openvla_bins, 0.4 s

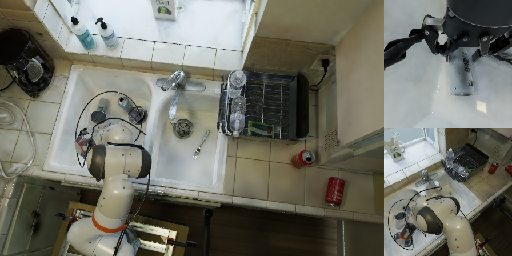R -544 52 1556, -38 29 88, 92 6 38, 74. Camera 1289, 0 -29 -96

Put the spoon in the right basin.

145 114 86 140 136 120 213
